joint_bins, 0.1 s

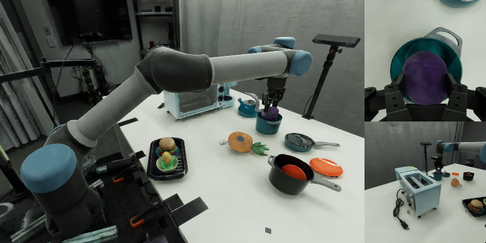R joints -191 -31 33 -92 -90 259, 868 -38 124, 1 0 -100, 100 0 1, 49. Camera 121 -479 512, 44 75 -50, 85 -53 -5

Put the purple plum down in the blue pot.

128 129 128 128 127 128 85
